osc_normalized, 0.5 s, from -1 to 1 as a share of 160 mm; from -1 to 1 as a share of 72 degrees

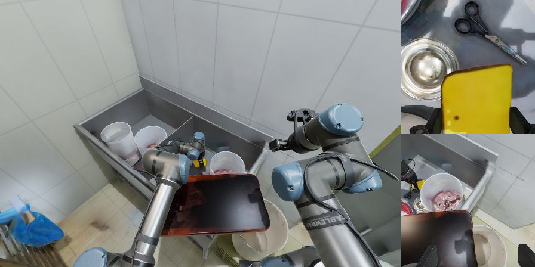R 372 -368 777, 45 -1 -89, -1 -100 1, 88. L 760 -19 113, 0 0 -100, 97 24 0, 74. Camera -84 -68 1323, 69 4 -72, 5 -100 0

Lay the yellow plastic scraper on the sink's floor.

[0.000, 0.000, 0.000, 0.000, 0.000, 0.000, -1.00, 0.108, -0.056, -0.491, -0.002, -0.003, 0.034, 0.21]
